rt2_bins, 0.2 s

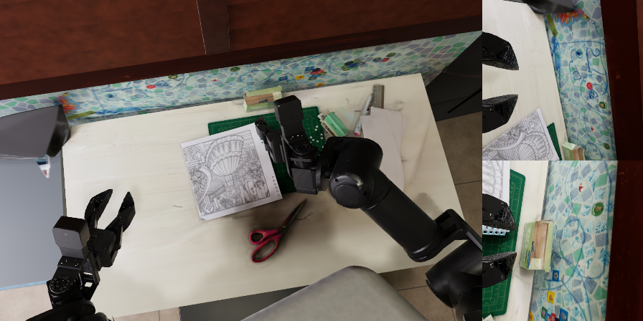R 515 -73 93, 70 10 -70, 15 -99 0, 31. L 370 289 159, 78 -25 -57, -30 -95 0, 34. Camera 200 48 1022, 23 -4 -97, -16 -99 0

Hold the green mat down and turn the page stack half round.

0 109 110 127 127 131 177 170 148 93 115 127 128 133 164
